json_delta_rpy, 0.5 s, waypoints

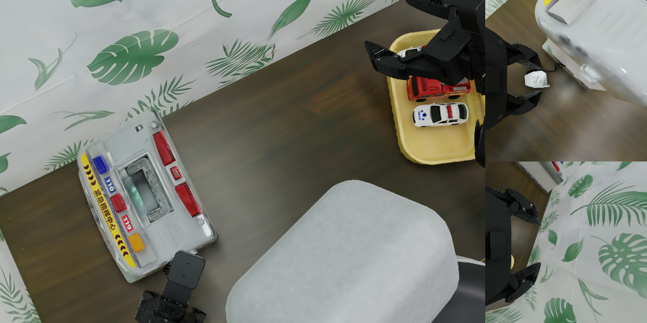R 380 -329 242, 79 23 -58, 28 -96 0, 92. L 164 181 15, 16 -10 -98, -77 -63 -6, 56. Camera 155 49 1144, 15 -9 -98, -50 -87 0

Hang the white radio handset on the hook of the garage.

{"left": {"position": {"x": -0.5, "y": 0.6, "z": -0.1}, "grip": 0.16}}
